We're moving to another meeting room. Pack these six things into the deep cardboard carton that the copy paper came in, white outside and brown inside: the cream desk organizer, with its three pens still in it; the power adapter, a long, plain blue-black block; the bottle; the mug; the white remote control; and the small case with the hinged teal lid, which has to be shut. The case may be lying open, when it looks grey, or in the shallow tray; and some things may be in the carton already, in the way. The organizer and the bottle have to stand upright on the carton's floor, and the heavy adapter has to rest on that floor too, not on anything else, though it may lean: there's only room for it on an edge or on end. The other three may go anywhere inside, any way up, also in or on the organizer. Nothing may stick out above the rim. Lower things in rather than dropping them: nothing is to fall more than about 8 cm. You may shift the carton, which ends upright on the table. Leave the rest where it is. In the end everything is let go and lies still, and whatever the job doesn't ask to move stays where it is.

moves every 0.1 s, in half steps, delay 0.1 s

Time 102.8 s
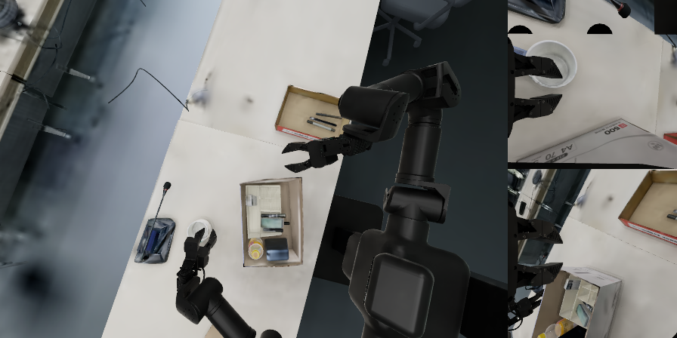C583 R529683285445583501523517404041e619641323 L450749214507588547599500486035e513678135

L498504498
L500504498
L500504498
hold
hold
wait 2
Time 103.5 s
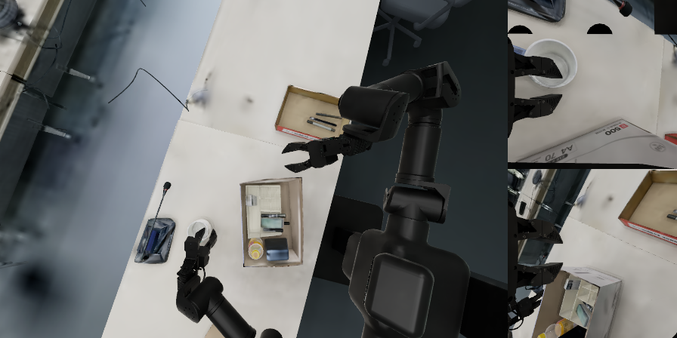C583 R529683285445583501523517404041e619641323 L450749214507588547599500487035e513679136

hold
L500500500500500500466
L500500500500500500466
L500500500500500500476
L500500500500500500490
L500500500500500500490
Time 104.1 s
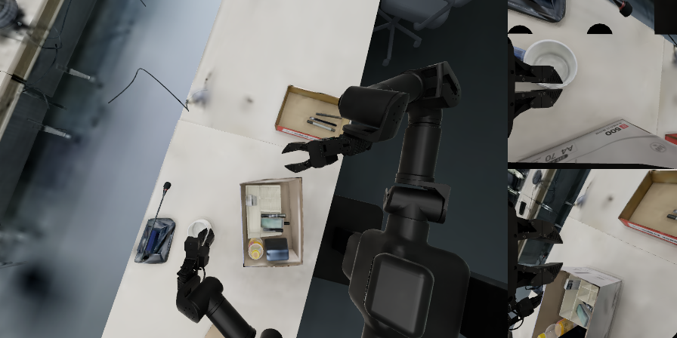C583 R529683285445583501523517404041e619641323 L450749214506588547599500487011e513678135

L500500500500500500490
L500484500
L500468500
L504434503
L506406509502506502490
L521376520503516505490
L534362525503522505490
